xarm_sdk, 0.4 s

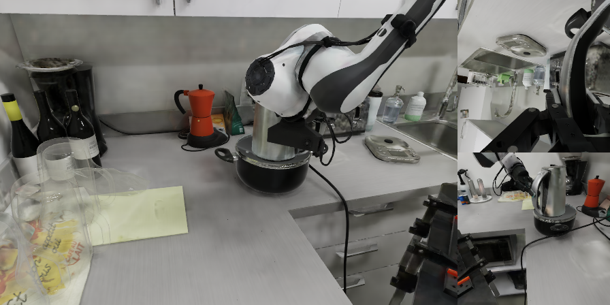R 504 -62 241, -8 -87 -48, 99 -2 -12, 27. Camera 254 653 509, 56 -69 -47, -77 -64 2
arm.set_servo_cartesian([504.2, -62.4, 241.0, -166.5, 60.3, 100.4])
arm.set_gripper_position(261)

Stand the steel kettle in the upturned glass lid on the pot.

arm.set_servo_cartesian([507.5, -63.5, 237.9, -167.7, 60.0, 100.7])
arm.set_gripper_position(3)
